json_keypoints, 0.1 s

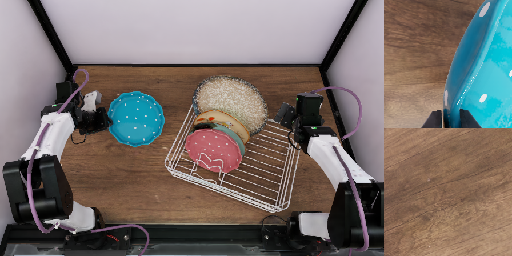R 365 -340 158, 72 -22 -66, -40 -90 -15, 88. L 346 297 146, 46 -33 -82, 5 -92 40, 9. Camera -178 7 935, 54 1 -84, 0 -100 -1
{"right": {"points": [277.8, -313.7, 236.6, 386.3, -291.0, 165.8, 342.8, -388.3, 150.0]}, "left": {"points": [290.2, 336.4, 244.2, 346.5, 283.3, 151.4, 344.9, 310.1, 139.7]}}

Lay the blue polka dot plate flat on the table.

{"right": {"points": [277.8, -313.7, 236.7, 386.4, -291.0, 166.0, 342.9, -388.4, 150.1]}, "left": {"points": [316.1, 359.7, 248.7, 383.8, 306.1, 164.7, 381.5, 323.1, 154.4]}}
